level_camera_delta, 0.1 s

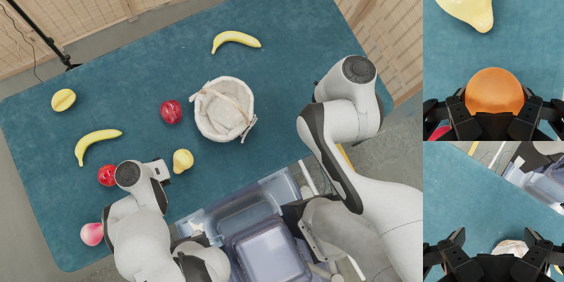R 306 1029 288, 0 100 1, -55 0 -84, 85. L -207 1263 88, 2 100 -1, 41 -2 -91, 69. Camera 1332, 0 98 19, 100 0 0

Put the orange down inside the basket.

R500500500500500500501 L497458498501500503461
